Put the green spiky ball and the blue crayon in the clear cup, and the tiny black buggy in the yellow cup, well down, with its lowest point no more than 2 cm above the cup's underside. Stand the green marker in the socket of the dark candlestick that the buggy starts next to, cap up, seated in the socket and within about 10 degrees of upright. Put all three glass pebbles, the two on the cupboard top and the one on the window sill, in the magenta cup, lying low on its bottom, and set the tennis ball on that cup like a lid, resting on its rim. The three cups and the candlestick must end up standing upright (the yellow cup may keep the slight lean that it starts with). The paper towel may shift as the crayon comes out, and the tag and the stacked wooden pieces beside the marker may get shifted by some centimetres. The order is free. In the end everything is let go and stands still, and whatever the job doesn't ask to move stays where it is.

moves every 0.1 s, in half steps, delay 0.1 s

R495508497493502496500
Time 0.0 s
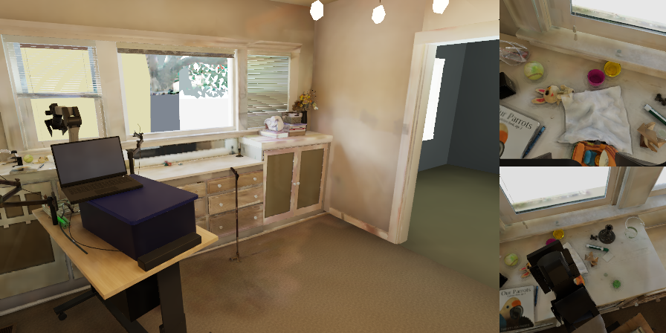C516 R134594810442566549561495579073

R490518496488506493500
R475546491469514481489
R458578484453520469489
R443608479434528462487
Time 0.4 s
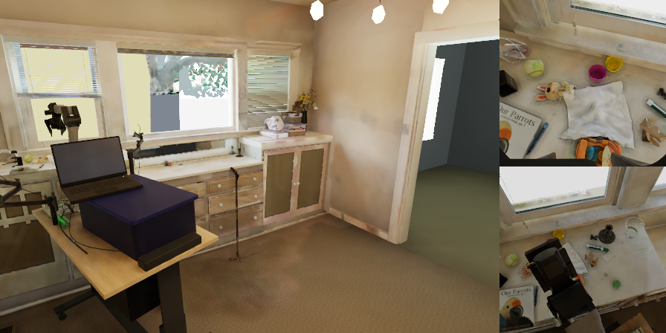C516 R133595809447573544562498578062

R435618476426534459490
R427622474420536462484
R418622468417536467491
R412620460419532476487
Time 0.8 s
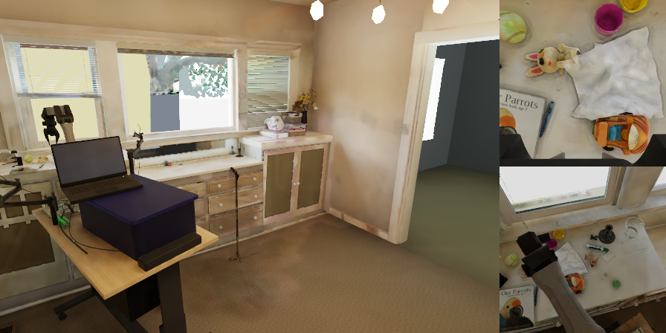C516 R124613807475596516575508566038

R411616454422528482500
R422598454438520490493
R430582457454514495500
R450554462469508497500
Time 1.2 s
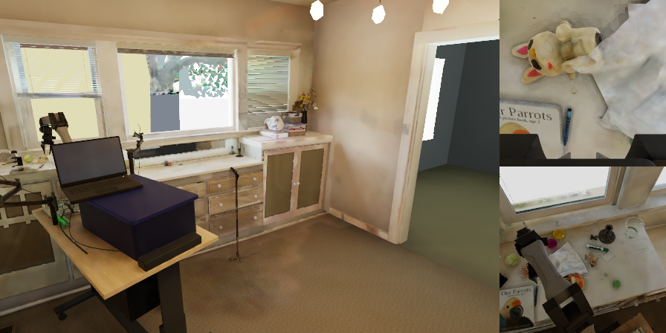C516 R112631804486598485584520551026

R462538467479506499500
R479526473486504496500
R492522479489502495500
R496524483491502495500
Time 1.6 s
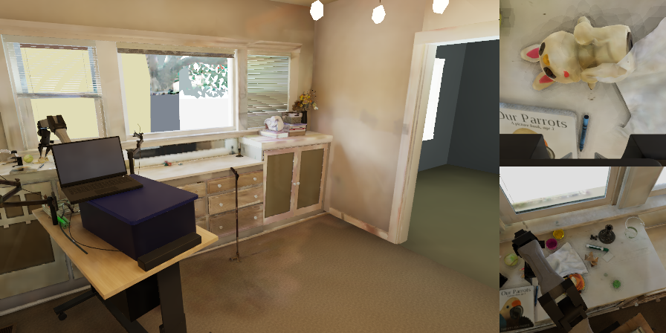C516 R106634801484596478585525547025

R501526484491500492500
R502526482491500492500
R501526484491500492500
R502522485493500493500
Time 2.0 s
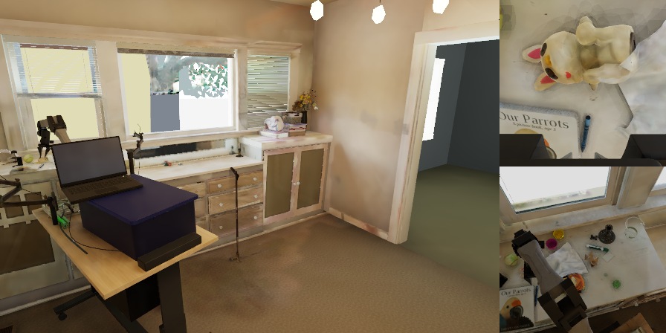C516 R106635801484596477585525546025

R502514489495500497500
R501504494
R504502498
R504502498
